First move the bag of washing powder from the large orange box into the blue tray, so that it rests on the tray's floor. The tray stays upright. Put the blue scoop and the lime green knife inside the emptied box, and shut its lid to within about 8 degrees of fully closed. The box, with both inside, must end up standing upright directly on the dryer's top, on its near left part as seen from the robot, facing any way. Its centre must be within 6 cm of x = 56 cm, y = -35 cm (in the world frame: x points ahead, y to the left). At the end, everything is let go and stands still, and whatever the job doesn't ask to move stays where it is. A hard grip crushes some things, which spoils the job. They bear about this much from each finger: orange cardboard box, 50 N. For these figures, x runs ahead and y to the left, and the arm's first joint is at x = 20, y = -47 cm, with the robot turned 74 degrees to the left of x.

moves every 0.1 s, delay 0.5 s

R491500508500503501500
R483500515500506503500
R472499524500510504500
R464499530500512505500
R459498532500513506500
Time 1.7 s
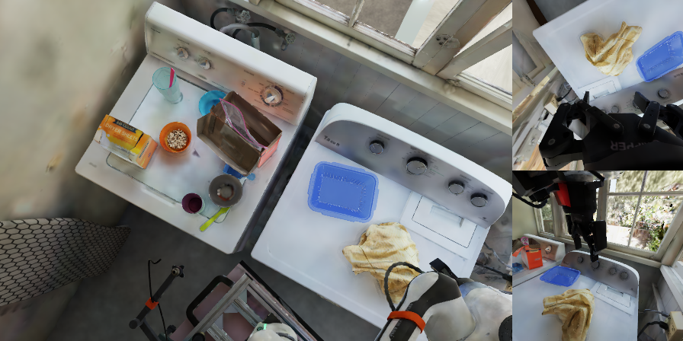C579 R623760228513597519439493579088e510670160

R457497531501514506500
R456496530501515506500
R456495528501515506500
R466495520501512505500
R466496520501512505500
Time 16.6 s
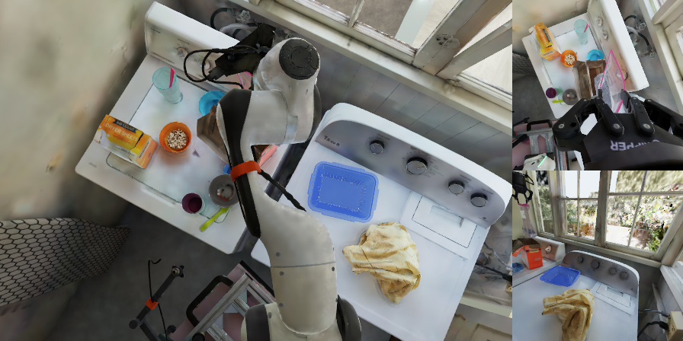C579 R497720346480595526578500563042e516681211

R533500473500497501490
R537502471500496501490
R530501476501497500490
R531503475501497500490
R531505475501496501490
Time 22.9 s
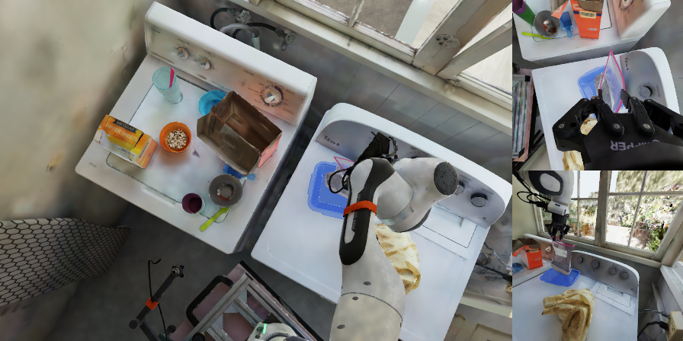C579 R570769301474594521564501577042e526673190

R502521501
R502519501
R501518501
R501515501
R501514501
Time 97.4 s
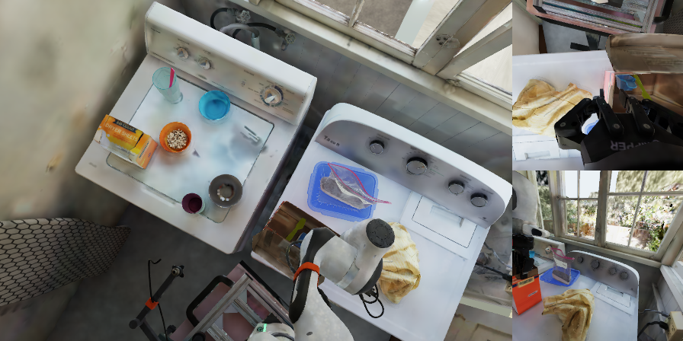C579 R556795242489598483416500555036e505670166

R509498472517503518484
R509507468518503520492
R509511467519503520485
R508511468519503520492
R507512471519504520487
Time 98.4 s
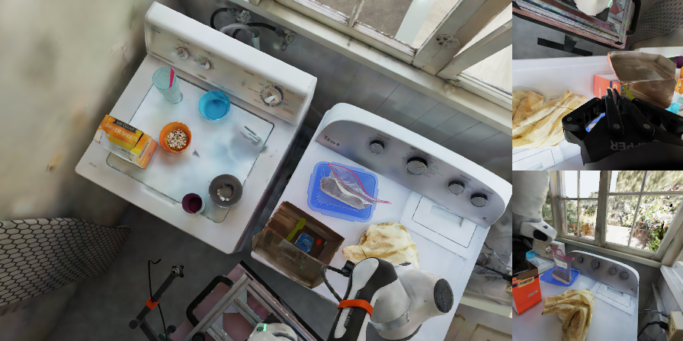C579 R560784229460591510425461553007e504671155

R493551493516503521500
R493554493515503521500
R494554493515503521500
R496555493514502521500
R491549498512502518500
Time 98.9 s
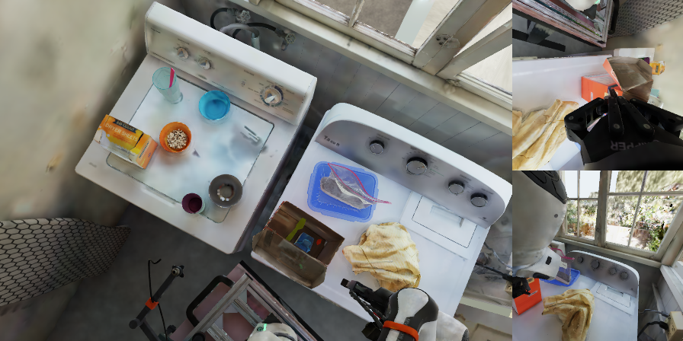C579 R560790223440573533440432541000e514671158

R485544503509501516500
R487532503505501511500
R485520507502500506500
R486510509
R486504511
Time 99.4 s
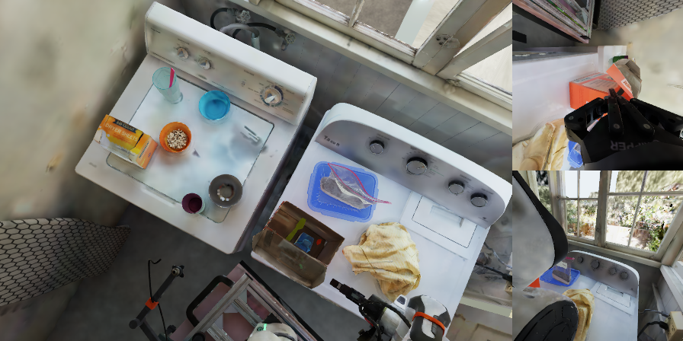C579 R555802222427548548459412526000e535672175

R486501510
R487502506
R487502504498502500500
R487503503497502499500
R488503503497502499500
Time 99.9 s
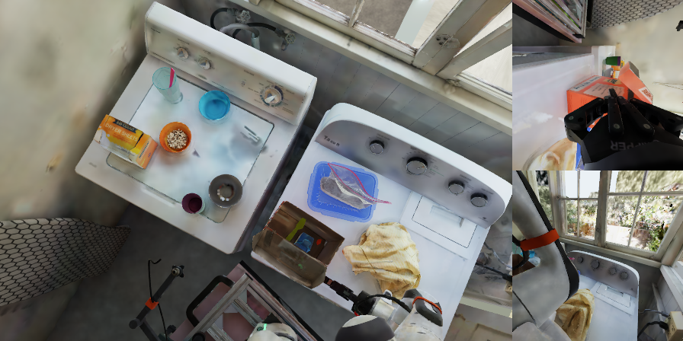C579 R548812225421533552472406517000e551682190

R487503503497502499500
R488504503496502498500
R489505502496502498500
R491506501496502498500
R494506499496502498500
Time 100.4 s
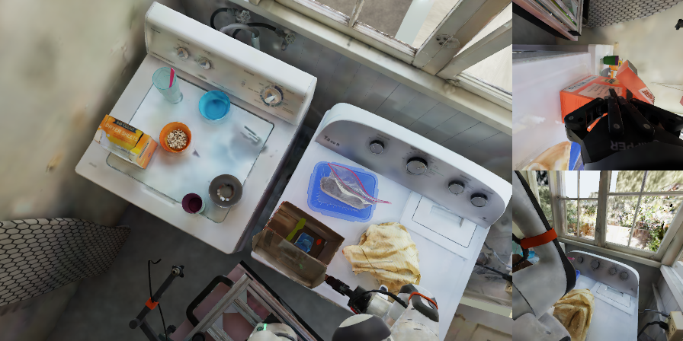C579 R545811228421531552473405515000e550681191

R496507498495502498500
R497508497495502498500
R497508497495502498500
R497508497495502498500
R496505498496502498500
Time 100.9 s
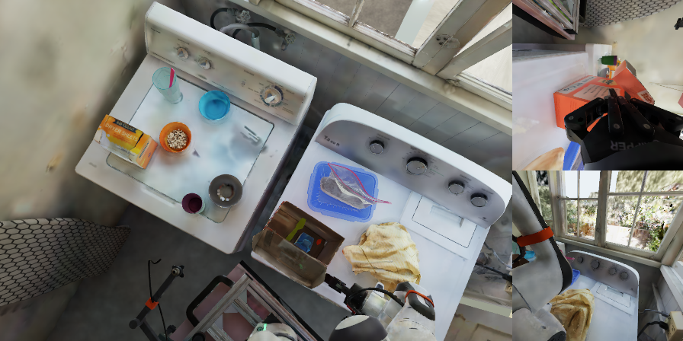C579 R542810230420530553474405514000e549680191

R497503499497502499500
hold
hold
hold
hold
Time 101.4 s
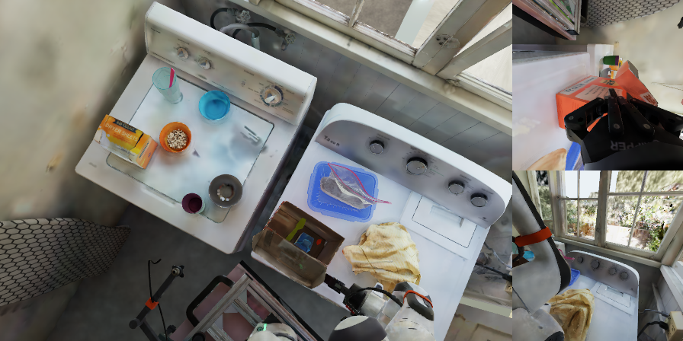C579 R542812230421531553473405516000e548680191

hold
hold
R496495492
R490489485
R484479477
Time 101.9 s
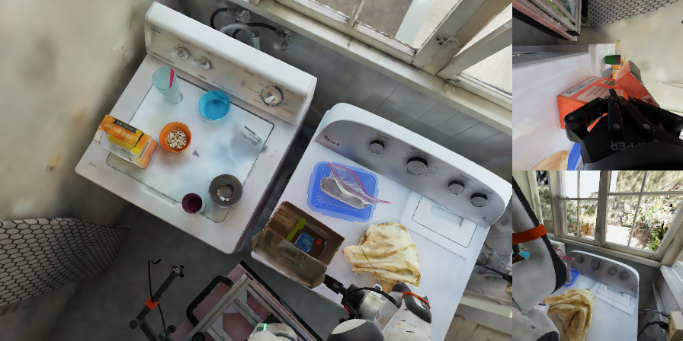C579 R541812230422534553472406519000e546679189

R481471471
R481460470
R483453472
R487443478
R490434484
R496429495
R501427502
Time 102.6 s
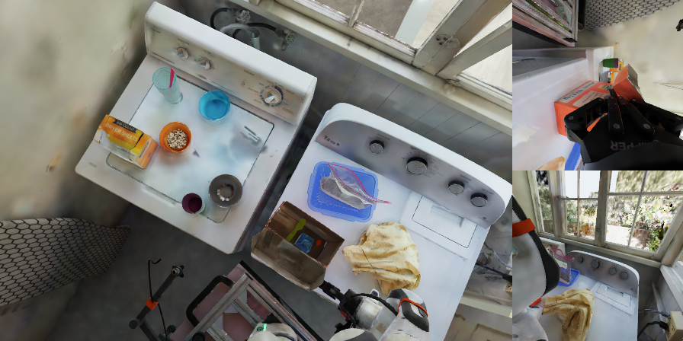C579 R538810226422533553473406519000e544677186

R508432512
R513439519
R518452524
R523462530
R521473529
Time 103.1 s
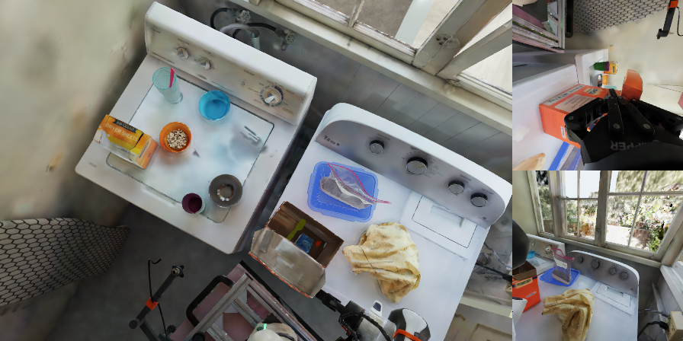C579 R534790220422533553473406520000e523670163

R523484532499498502500
R526492534499498503500
R526498531499498503500
R529510533499497503500
R530519535499497502500
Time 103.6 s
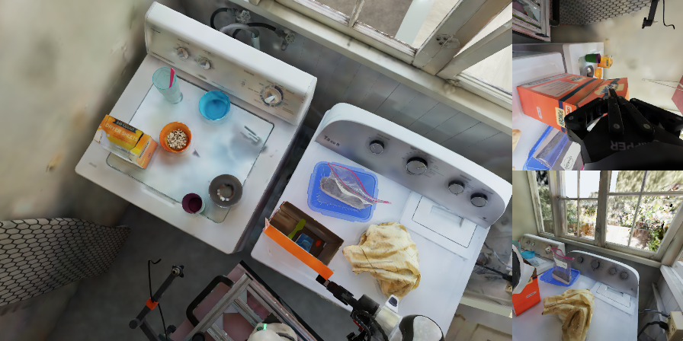C579 R540772229424535556471406519000e509671152

R527521531499497502500
R525530527499496501500
R522534522500496500500
R518531516500497500500
R515530513
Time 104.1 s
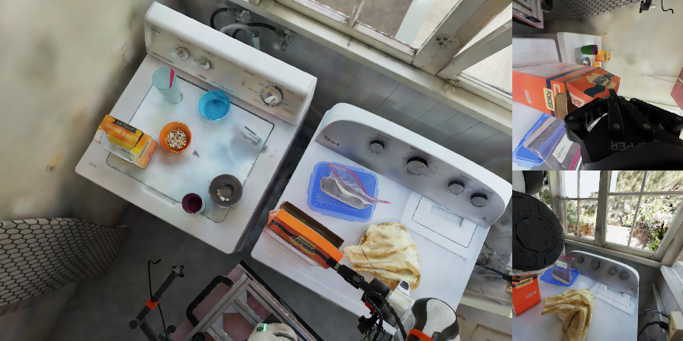C579 R547768241425534556472406519000e516670158

R513528510
R511523508
R509521506501497499500
R508519505502497499500
R507518505502498499500
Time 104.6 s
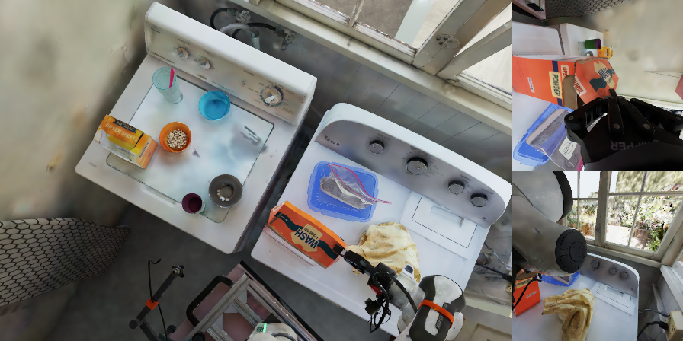C579 R553775249424534555473406520000e527670171

R507515504
R506515504
R506515504
R506516504
R505516503
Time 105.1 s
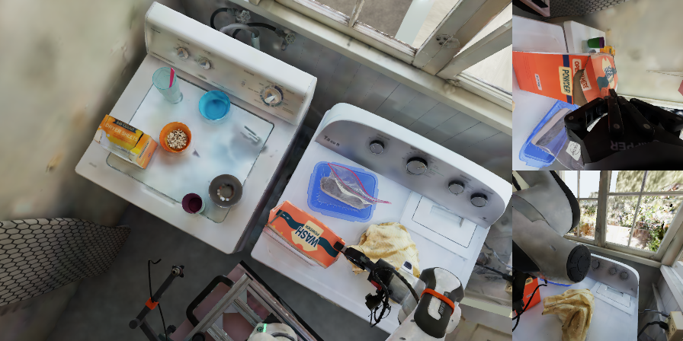C579 R555781251423534555473406521000e532672177

R505513503
R505511502
R505509502
R504507502
R504507502
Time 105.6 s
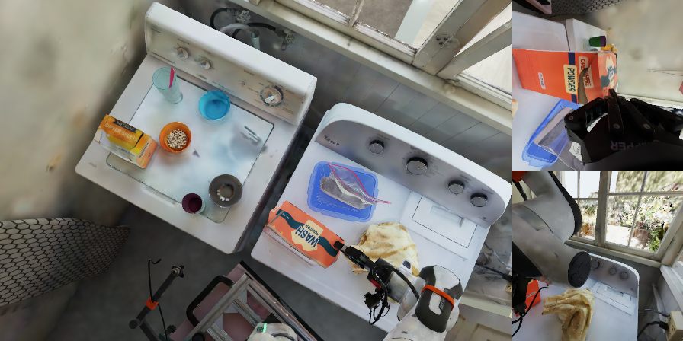C579 R555784251424534555473406520000e534673180

R504507502
R504506502
R502505502
R501502501
hold
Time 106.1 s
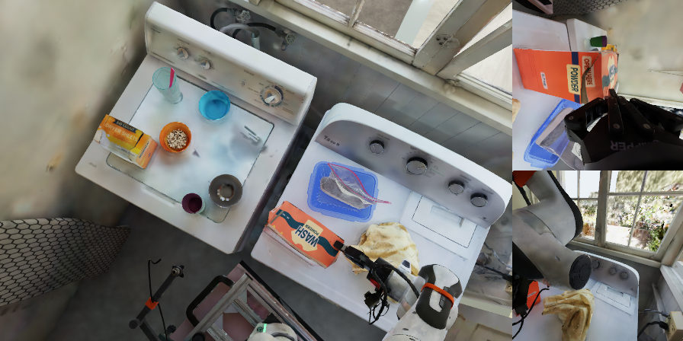C579 R555786251424534555473406520000e536673181

R499497499
R499497499
R499497499
R499497499
R499497499
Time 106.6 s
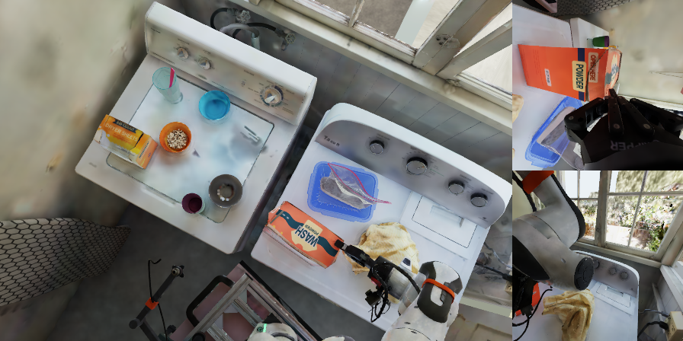C579 R557788252423534554472406519000e538674184

R499498499
R500498499
R500498499
R503490497
R505482494
R511467489
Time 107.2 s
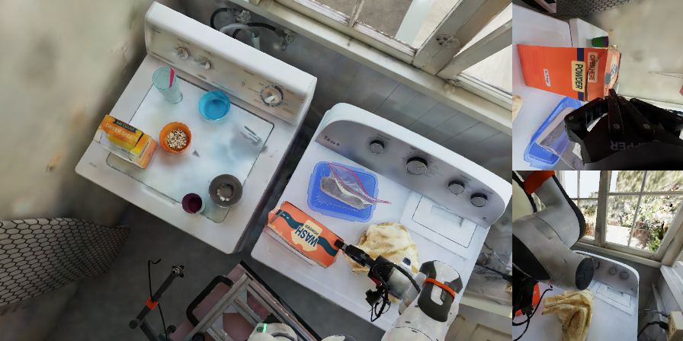C579 R556788252423534554472406519000e538674184

R515456484
R522450473498500500540
R528448465497500499540
R530455462497500499540
R530462462497500499540
R523473468496499500540
R518482475496499500540
R510492484496499500540
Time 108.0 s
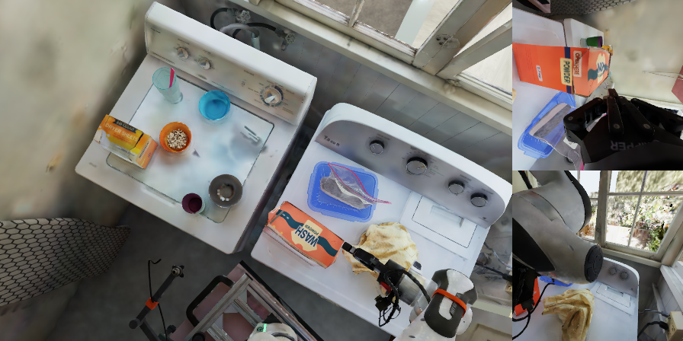C579 R560778250422531555473405516003e535673179

R504498491496498500540
R501501494496498501533
R500502495496498501524
R500502495496499501516
R501503495496499500507
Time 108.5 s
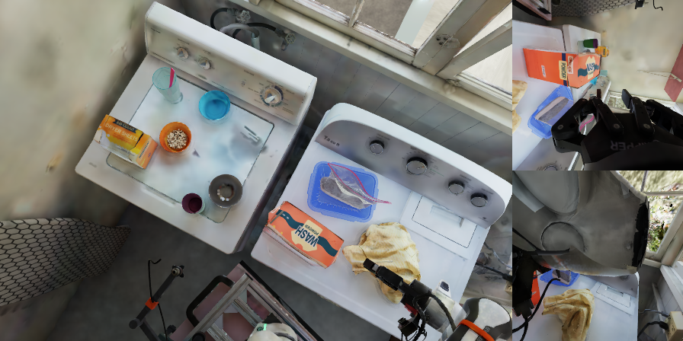C579 R571763238423532556472405516051e532671172

R501502496497499500500
R501502498
hold
hold
hold
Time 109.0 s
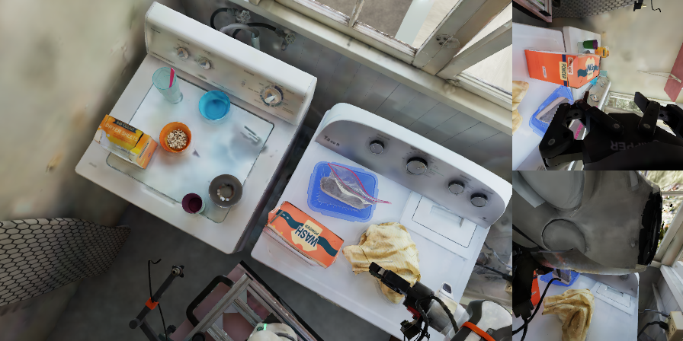C579 R571762237423532555472405517088e532671172

hold
hold
hold
hold
hold
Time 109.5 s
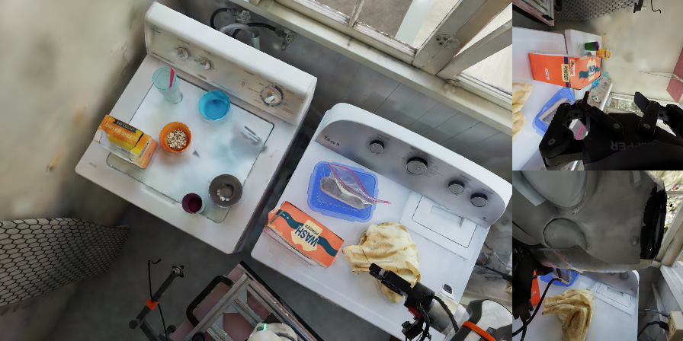C579 R571763236423533554472406519088e532671172

hold
hold
hold
hold
hold
hold
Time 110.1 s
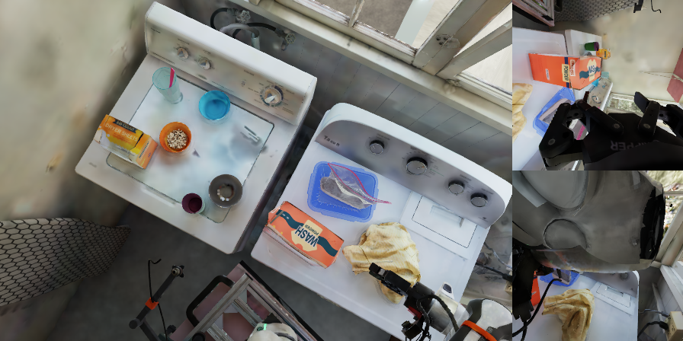C579 R572763236423534554472406519088e532671172

hold
hold
hold
hold
hold
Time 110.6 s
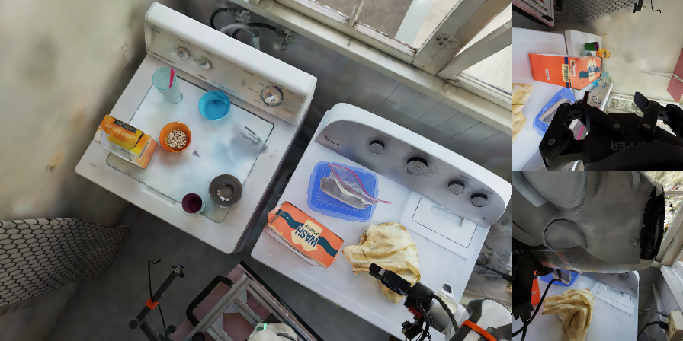C579 R572763236423533554472406519088e532671172

done
